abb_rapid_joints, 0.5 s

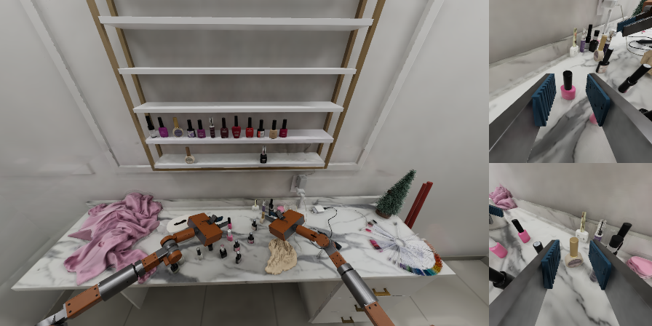R joints 118 -77 -112 -65 69 32 -53, 616 -145 105, 72 58 -38, 62 -78 -1, 34. L joints -104 -73 141 -89 -16 20 -6, 588 106 98, 63 -65 -42, -72 -70 1, 34. Torso joints 327. Base. Camera 56 0 811, 84 -1 -55, -1 -100 0
T_ROB_R: MoveAbsJ [117.8,-77.1,-111.5,-65.4,68.6,32.3,-53.0], vmax, fine, tool0;
T_ROB_R: g_MoveTo 33.6;
T_ROB_L: MoveAbsJ [-103.6,-73.2,141.2,-89.3,-15.9,20.3,-6.3], vmax, fine, tool0;
T_ROB_L: g_MoveTo 33.9;
Set_torso [327.0];
Set_base [0.0,0.0,0.0];

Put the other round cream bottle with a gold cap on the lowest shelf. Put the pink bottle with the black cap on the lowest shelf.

T_ROB_R: MoveAbsJ [120.3,-79.8,-113.6,-55.3,83.9,28.1,-70.1], vmax, fine, tool0;
T_ROB_R: g_MoveTo 34.1;
T_ROB_L: MoveAbsJ [-108.0,-73.4,145.7,-81.9,-20.8,15.3,-4.4], vmax, fine, tool0;
